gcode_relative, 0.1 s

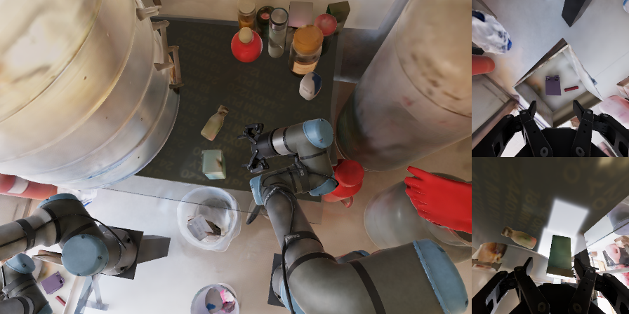R 381 -79 647, -9 68 -73, -96 -26 -13, 88. L -192 654 397, -7 6 -100, -66 -75 0, 79. Camera 139 -179 1681, 21 11 -97, 15 -99 -8

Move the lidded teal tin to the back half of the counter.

T1 G91 G1 X-6.3 Y2.4 Z3.5 A1.3 B2.3 C-0.5 S87.6
T2 G91 G1 X0.0 Y0.0 Z0.0 A0.0 B0.0 C0.0 S79.8
